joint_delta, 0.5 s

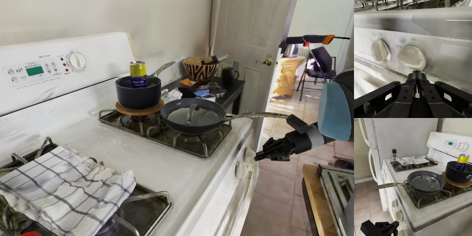R joints -270 -45 152 -145 -41 -142, 322 -116 -72, 75 52 -40, 52 -85 -12, 1. Camera 247 543 379, 46 -76 -45, -86 -52 0

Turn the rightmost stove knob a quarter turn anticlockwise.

R501491496512502445499
